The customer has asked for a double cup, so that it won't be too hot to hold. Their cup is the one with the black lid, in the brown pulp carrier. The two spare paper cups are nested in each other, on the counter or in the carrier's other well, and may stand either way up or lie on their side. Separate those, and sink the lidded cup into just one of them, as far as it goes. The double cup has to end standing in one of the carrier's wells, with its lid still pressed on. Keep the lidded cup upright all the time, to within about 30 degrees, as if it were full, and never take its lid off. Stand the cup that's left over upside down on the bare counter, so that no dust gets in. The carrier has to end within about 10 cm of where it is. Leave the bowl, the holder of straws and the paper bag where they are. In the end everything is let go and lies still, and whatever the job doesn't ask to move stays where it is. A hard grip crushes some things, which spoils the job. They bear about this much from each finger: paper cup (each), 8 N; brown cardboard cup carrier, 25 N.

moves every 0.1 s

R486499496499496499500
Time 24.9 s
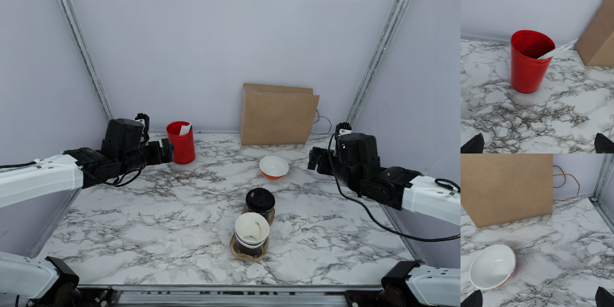C540 R575610383503541591599511492094 L445611387518546587597478492094

R473497493497491498500
R452495487495485497500
R439489485495480497500
R431485483495478497500
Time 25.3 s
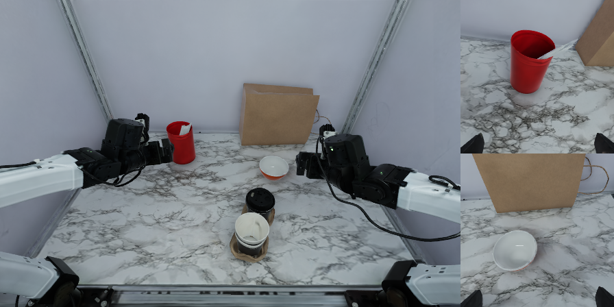C540 R564611379493545589600507504094 L445611387518546587597478492094

R430486481494477497500
R434491474493476495500
R437496467492475494500
R446502455492474493500
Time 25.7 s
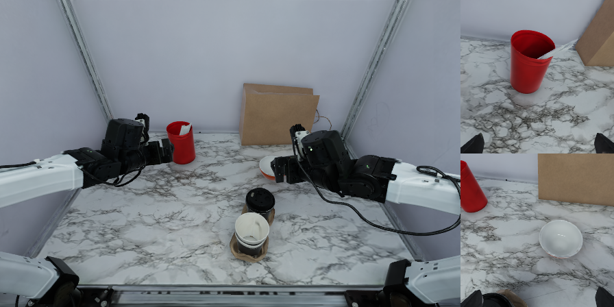C540 R540609370470552580595505532094 L445611387518546587597478492094

R453506447493473493500
R467512439494474492500
R476514434495475493500
R486515431495476493500
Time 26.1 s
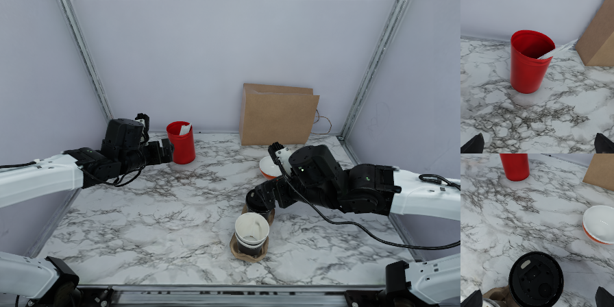C540 R528613351454560565583502556094 L445611387518546587597478492094

R492519430495477493500
R495521437496480493500
R496522442496482493500
R498518456497487494500
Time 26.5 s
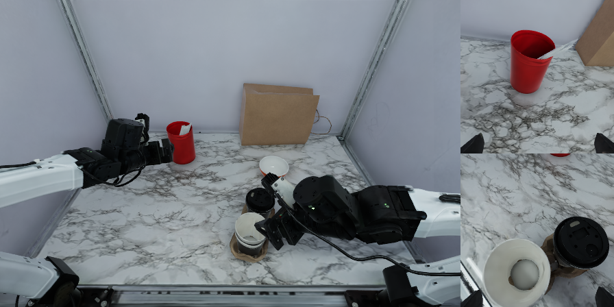C540 R525619330445566551567499574094 L445611387518546587597478492094

R499513467497491496500
R501506482498496498500
R503503491
R503501497
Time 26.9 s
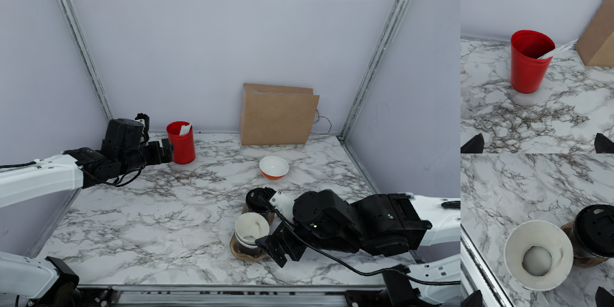C540 R524621324444569546563499578094 L445611387518546587597478492094

R503500499
R502500499
R502500499
R502500499
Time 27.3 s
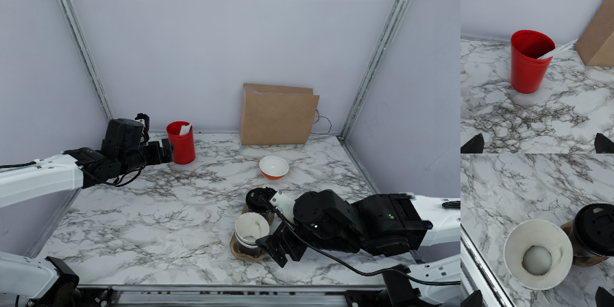C540 R525621324444569546563499578094 L445611387518546587597478492094

hold
hold
hold
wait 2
R498507502
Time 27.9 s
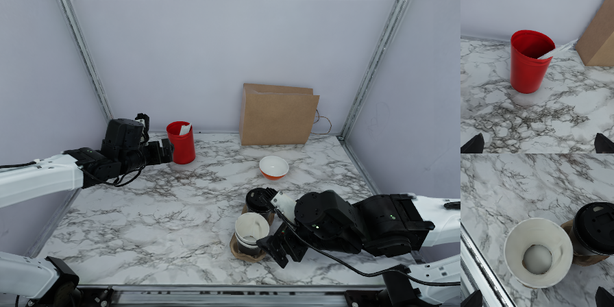C540 R525621324444569546563500578094 L445611387518546587597478492094

R496514504
R494519506
R490517507
R488512506501499503500
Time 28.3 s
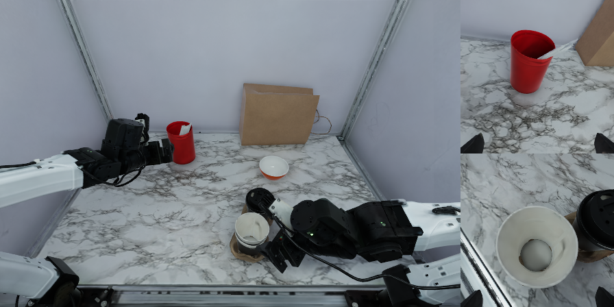C540 R525627324446570546563498578094 L445611387518546587597478492094

R488508507501499504500
R489505507501499504500
R489505508501500503500
R490506508
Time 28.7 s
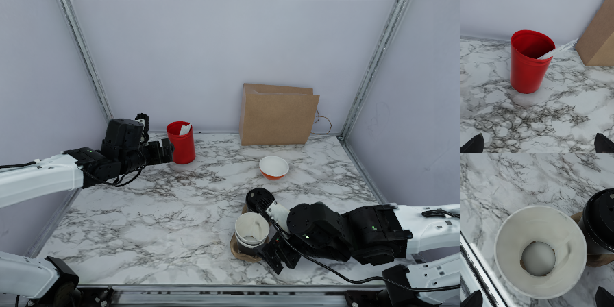C540 R523630324444569546563499578094 L445611387518546587597478492094

R491507508
R493505508
R494502507
R494499506
